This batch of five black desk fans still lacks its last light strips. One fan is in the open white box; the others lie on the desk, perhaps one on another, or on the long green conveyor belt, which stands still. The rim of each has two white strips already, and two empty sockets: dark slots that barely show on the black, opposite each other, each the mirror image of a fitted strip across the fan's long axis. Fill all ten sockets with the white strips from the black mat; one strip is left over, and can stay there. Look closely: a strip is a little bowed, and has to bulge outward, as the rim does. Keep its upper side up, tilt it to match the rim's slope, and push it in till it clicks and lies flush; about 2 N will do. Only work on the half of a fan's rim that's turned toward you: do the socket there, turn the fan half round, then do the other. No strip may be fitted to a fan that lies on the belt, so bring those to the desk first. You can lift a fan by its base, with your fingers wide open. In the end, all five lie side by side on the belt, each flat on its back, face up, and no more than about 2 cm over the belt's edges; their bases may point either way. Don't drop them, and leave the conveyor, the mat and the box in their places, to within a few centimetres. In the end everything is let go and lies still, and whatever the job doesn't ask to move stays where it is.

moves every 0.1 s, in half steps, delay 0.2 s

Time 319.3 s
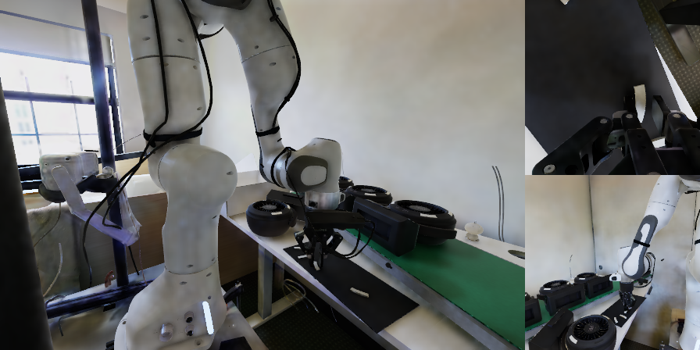C511 R536590385500600500400500499022e471436354

hold
hold
hold
hold
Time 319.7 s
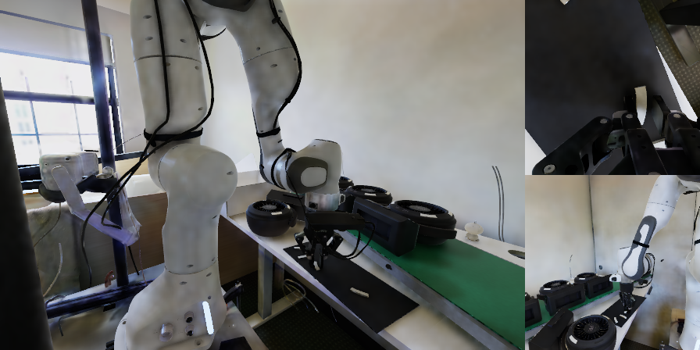C511 R536590385500600500400500499022e471436355

hold
hold
R499502498500502500478
R497500499500502500478
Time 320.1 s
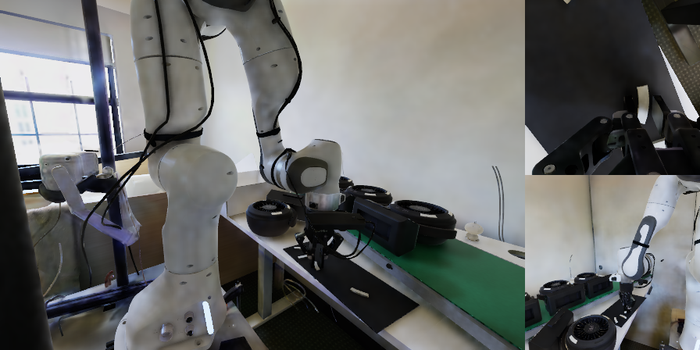C511 R536590385500600500400500499022e471436355

R497500499500500500481
R498500501500500500489
R498500501500500500489
R498500501500500500489
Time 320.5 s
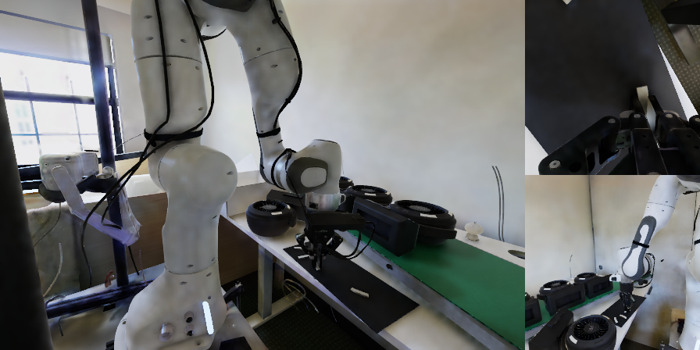C511 R536590385500600500400500499011e471436354

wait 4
R498486501
R498470501
R496444514
R492418527
R487396557499502498490
R482382580
R471380604498504492490
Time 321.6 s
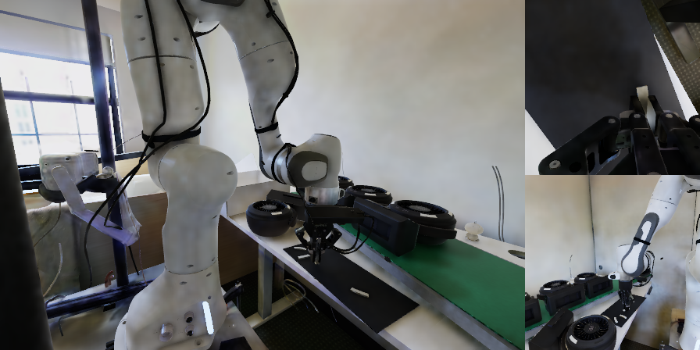C511 R536584389500600501400500498011e465436351

R463384617498504492490
R450394622497506490490
R441400622497506490490
R428418620495506487490
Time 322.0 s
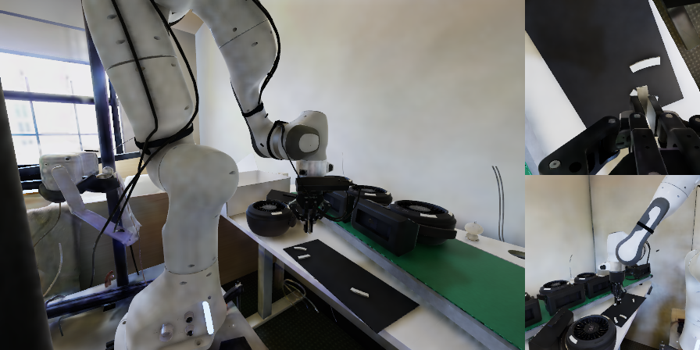C511 R531568407504600502400504498011e455436345

R418430619496508484490
R403452611497508481490
R390468604497508477490
R378480590497508472490
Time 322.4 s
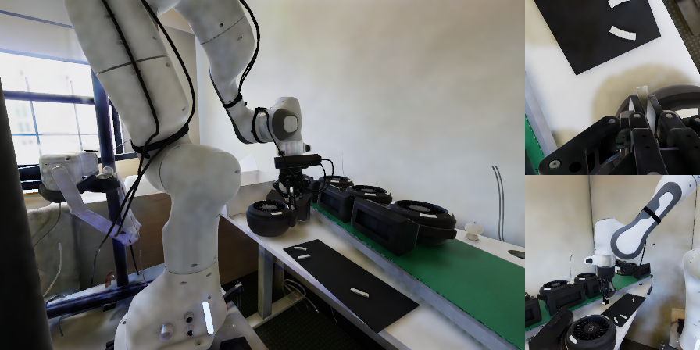C511 R519558427512599502401512498011e449436343

R373486581496508466490
R377492566496508459490
R382498554499508455490
R407508538499506460490
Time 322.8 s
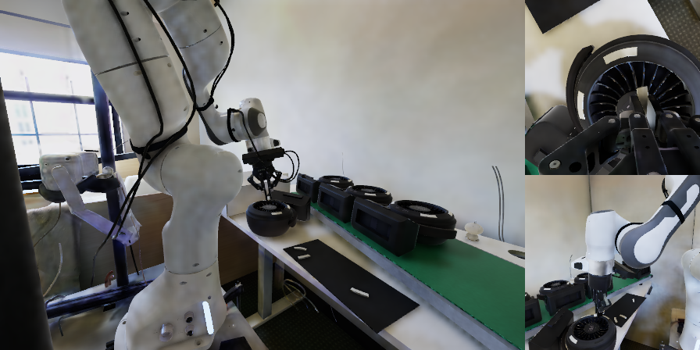C511 R497557442525597501403525499011e443437345

R430516526499506464490
R469524514498508474490
R497530506498508483490e513494545
R518526504497508490490
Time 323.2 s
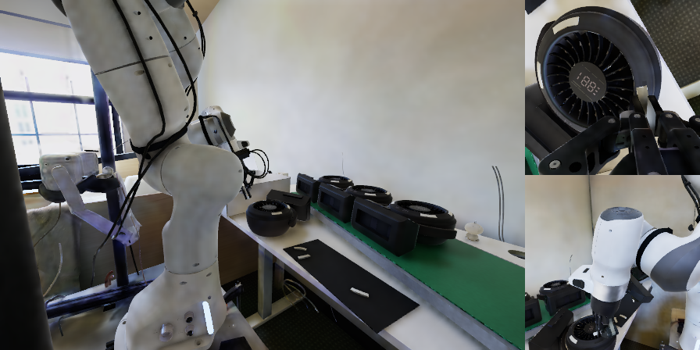C511 R481560447542591502409542500011e439438347

R523522506497506495490
R521512509498504496490
R519504510500504496490
R517498511500504496490
